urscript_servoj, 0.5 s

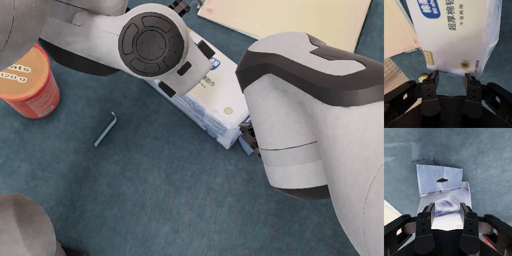R joints 39 -5 -6 -161 89 165 19, 341 -43 96, 18 44 -88, -90 43 4, 40. L joints 39 -2 -49 -155 83 167 -17, 435 160 109, 45 19 -87, -81 50 -31, 40. Camera 72 -11 903, 27 8 -96, 28 -96 0
servoj([0.6860, -0.0876, -0.1007, -2.8043, 1.5498, 2.8762, 0.3281]) # right
rq_move(136) # right
servoj([0.6891, -0.0427, -0.8505, -2.7022, 1.4451, 2.9080, -0.2893]) # left
rq_move(136) # left

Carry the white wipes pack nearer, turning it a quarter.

servoj([0.6658, -0.0137, -0.1276, -2.7686, 1.5971, 2.8295, 0.2047]) # right
servoj([0.7007, 0.0730, -0.8341, -2.6611, 1.5979, 2.8420, -0.4108]) # left
